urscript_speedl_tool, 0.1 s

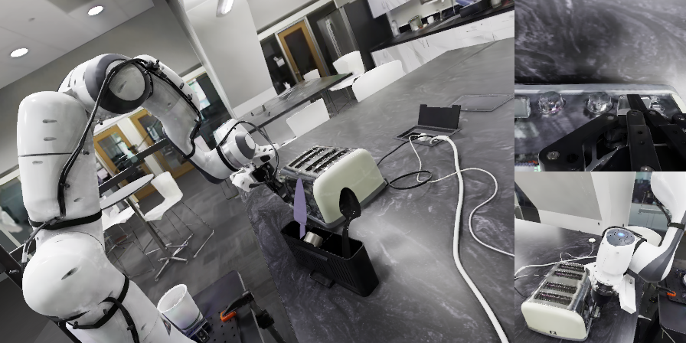R -116 431 909, 16 99 6, -40 1 91, 1. Camera 522, -16 30 94, 88 47 0

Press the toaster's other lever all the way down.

speedl(in_tool([0.000, 0.000, 0.000, 0.00, 0.00, 0.00]), a=5)
rq_move(255)
